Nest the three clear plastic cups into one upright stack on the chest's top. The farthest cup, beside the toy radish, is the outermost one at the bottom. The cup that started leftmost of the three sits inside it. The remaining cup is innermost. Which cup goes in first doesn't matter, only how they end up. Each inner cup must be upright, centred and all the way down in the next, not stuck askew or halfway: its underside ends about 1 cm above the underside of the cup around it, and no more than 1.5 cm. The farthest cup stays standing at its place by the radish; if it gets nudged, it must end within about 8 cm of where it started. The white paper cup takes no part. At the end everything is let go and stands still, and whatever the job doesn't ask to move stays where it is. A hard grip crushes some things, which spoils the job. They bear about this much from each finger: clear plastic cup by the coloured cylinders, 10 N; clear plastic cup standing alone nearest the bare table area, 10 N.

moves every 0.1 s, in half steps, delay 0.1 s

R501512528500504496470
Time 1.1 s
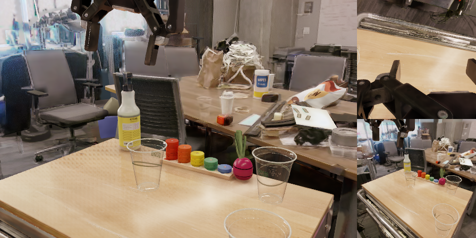C516 R478514363482598496408485536086e402437287

R502526555501510494470
R499522544500508496474
R501522540500506496484
R503518549503506494494
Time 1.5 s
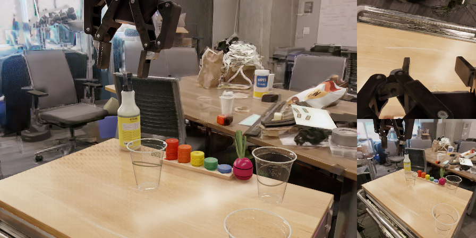C516 R479518371485599497409488540059e405436292

R500532568501506494500
R501524544
R504518539500506498500
R502520551502508496500
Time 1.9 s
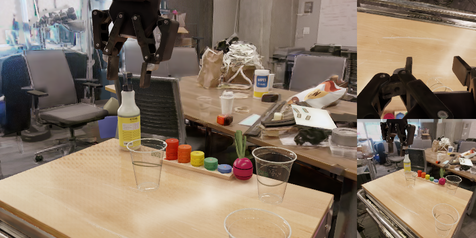C516 R479523381488599498411490544056e408435297

R500536570501508494500
R503524545
R504516539500504496500
R503520549502506496500
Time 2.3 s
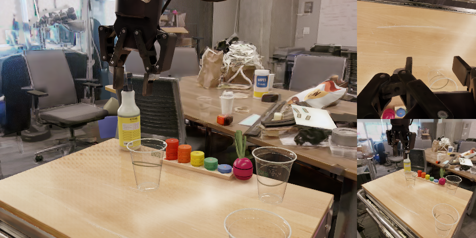C516 R479529392491600498412493548056e412435304

R498538568501508494500
R501526544500506496500
R504518539500504496500
R503522545500506496500
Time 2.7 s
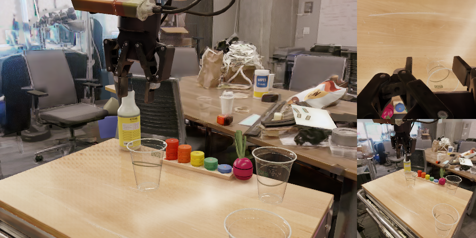C516 R479535402494600499414495551056e415435311

R503540565501508494500
R505528543500506496500
R504520537500504496500
R503526545500506496500
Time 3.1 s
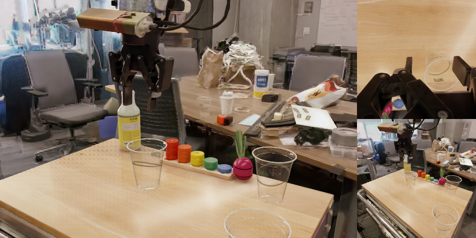C516 R480541412497600500417497555056e419437319

R501544564499508494500
R503532541498506496500
R504522535
R503528541
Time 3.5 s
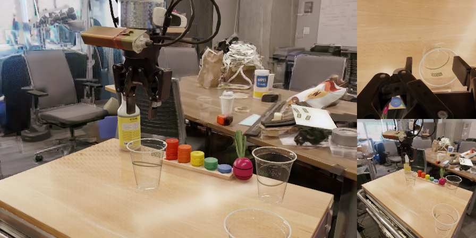C516 R479548421500600499419500558056e423439326

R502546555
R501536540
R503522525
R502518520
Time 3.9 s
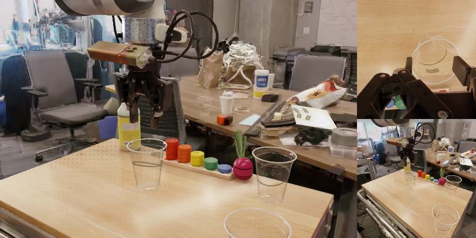C516 R480555429500600499419500559056e427443335

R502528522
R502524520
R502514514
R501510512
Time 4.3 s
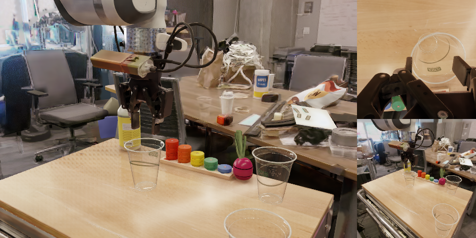C516 R480560433500600499419500559056e429445338

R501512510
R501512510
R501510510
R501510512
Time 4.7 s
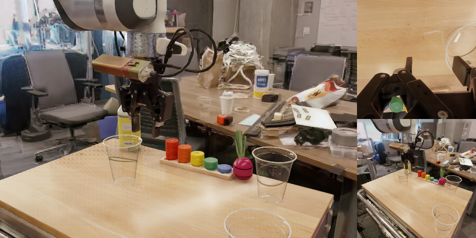C516 R480562435499600499419500559056e430446340

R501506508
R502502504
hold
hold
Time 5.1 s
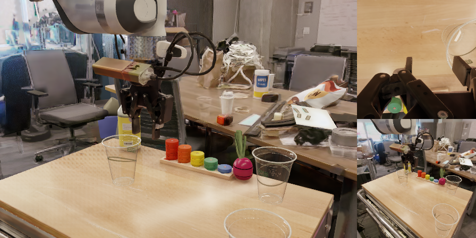C516 R480564436500600500419500559056e430446342

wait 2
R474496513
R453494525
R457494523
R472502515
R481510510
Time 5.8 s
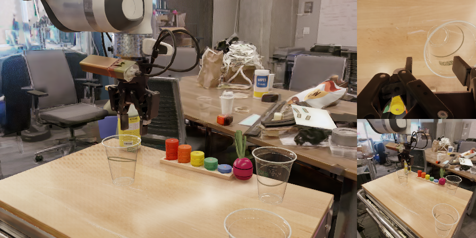C516 R473563440500600500419500559056e428446342

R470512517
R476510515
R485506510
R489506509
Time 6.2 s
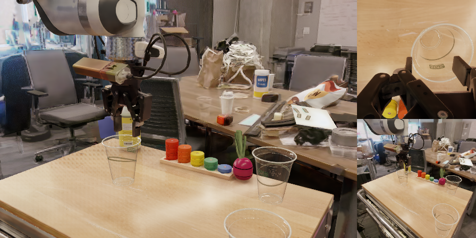C516 R468565442500600500419500559056e428447344

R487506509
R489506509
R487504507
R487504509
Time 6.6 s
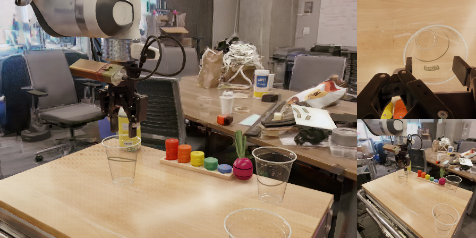C516 R465566444500600500419500559056e427447345

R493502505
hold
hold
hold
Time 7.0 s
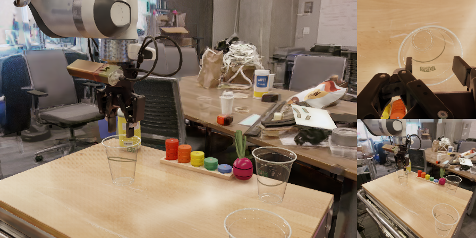C516 R464566445500600500419500559056e427448345

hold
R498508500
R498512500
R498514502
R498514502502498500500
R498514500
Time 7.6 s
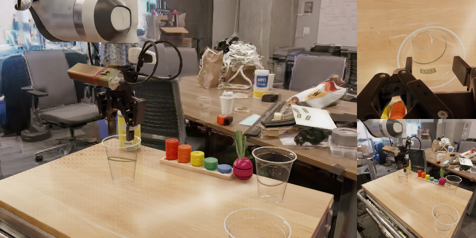C516 R464568445500600499419500559056e427448346

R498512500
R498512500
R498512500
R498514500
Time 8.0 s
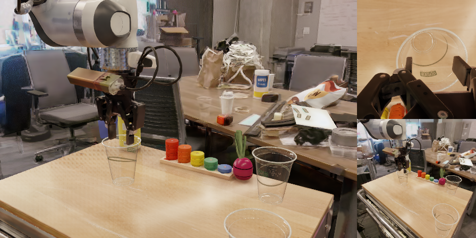C516 R464571445500600500419500558056e428449347

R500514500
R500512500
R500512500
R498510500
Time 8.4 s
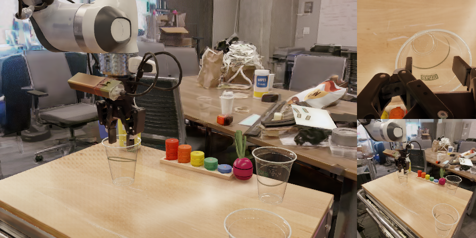C516 R464573445500600500419500558056e428450348

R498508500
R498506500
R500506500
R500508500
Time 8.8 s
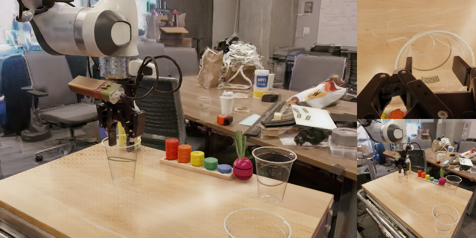C516 R464575445500600500419500558056e429450349

R498508500
R498510500
R498512500
R498514498
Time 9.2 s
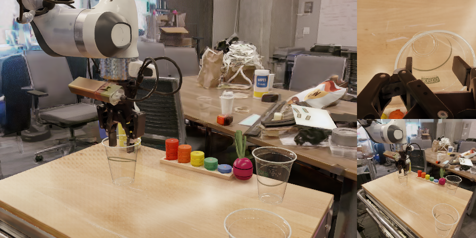C516 R464576445500600500419500558056e429450349

R500500500
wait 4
R500476500
R500452500
R502424498
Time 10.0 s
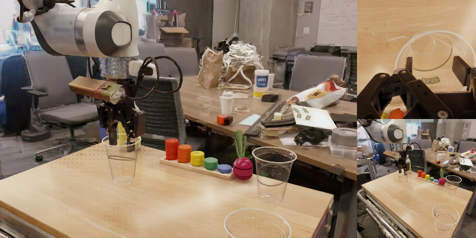C516 R464575445500600500419500558056e429450349

R505418494
R519424492
R531428491
R521460494
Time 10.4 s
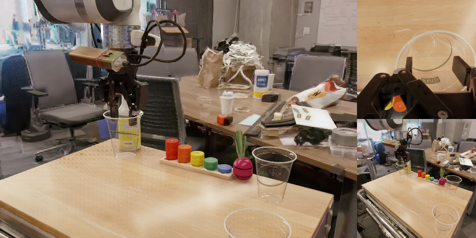C516 R467557444500600500419500558056e426446342

R502488498
R492508501
hold
hold
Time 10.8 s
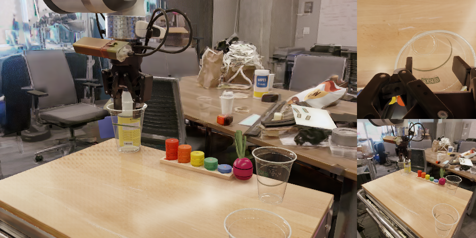C516 R469554444500600500418500558056e426445341

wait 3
R521480494
R543460491
R562454483
R562466485
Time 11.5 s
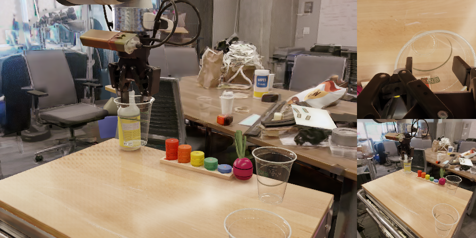C516 R475548442500600501419500558056e427445340

R560476487
R537486494
R537490492
R549492489
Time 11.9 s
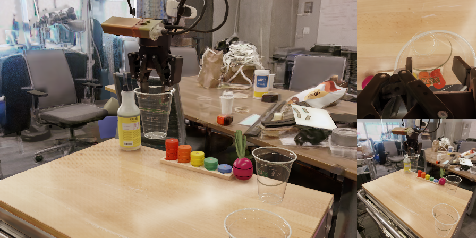C516 R485543440500600501419500558056e429445339

R574486482
R546490489
R537496494
R549498491
